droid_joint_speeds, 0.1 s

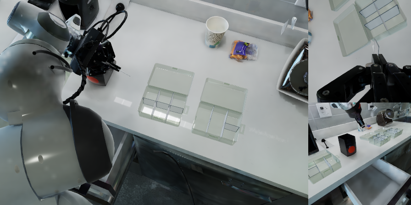R joints -5 2 26 -124 -44 108 -9, 516 25 175, 9 -66 -75, -74 46 -49, 1. Camera -1 -151 962, 45 4 -89, 9 -100 0

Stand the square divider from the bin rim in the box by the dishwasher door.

[-0.33, -0.05, -0.17, -0.03, 0.50, 0.11, -0.96, 1.00]
